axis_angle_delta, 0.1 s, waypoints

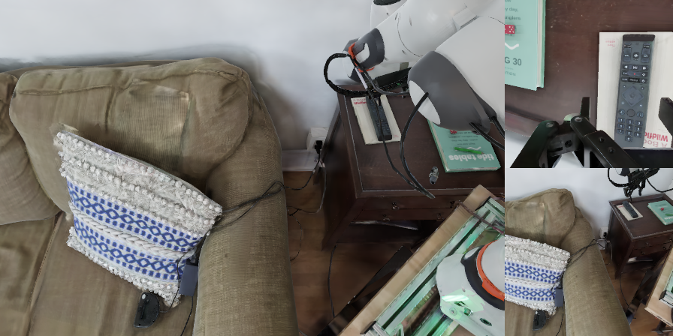R 460 -288 130, -27 -20 -94, 49 81 -31, 68. Camera 209 473 965, 36 -31 -88, -65 -76 0

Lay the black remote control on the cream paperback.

position: 0.0 0.2 0.2; rotation: 0.07 0.88 -0.46 0.3; gripper: 6.8
